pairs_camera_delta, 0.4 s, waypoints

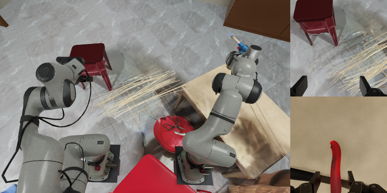R 733 -120 1339, 6 54 84, 78 -55 30, 50. L -353 -95 923, 0 -4 100, 100 2 0, 88. Camera 1594, 0 -46 -89

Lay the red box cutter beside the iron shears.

R: position x=+6 y=+20 z=+28 rotation rx=+0.1 ry=+0.5 rz=-0.2 grip=+1
